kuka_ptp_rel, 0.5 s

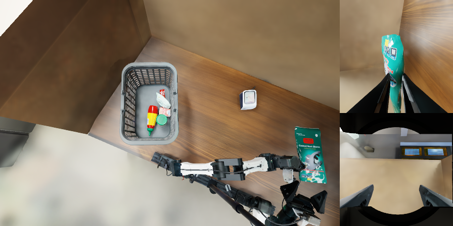R joints 2 5 24 16 -2 -1, 169 -237 448, 81 7 58, 6 -100 4, 103. L joints -61 136 106 10 16 92, 290 -364 175, 21 -92 -33, -12 31 -94, 23. Camera 92 328 1199, 17 7 -98, 41 -91 0

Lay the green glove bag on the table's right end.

L: PTP_REL {A1 -2.02, A2 14.18, A3 16.96, A4 -2.06, A5 4.28, A6 3.25}
L: GRIP(0.0)
